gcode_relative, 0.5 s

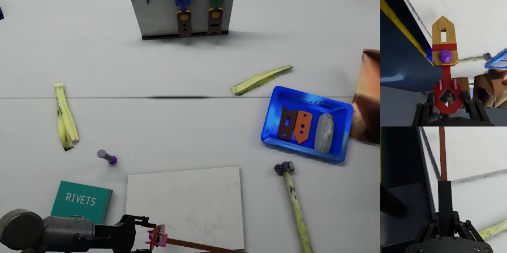R 324 -268 140, 14 78 -61, 99 -17 0, 22. L 389 115 228, -9 -71 -70, 99 -13 0, 47. Camera 451 8 864, 30 3 -95, 2 -100 -2

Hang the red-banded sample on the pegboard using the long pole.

T1 G91 G1 X-0.2 Y-0.3 Z-0.4 A0.0 B0.0 C0.0 S0.0
T2 G91 G1 X1.0 Y3.6 Z1.7 A-0.2 B-0.2 C-0.3 S60.9
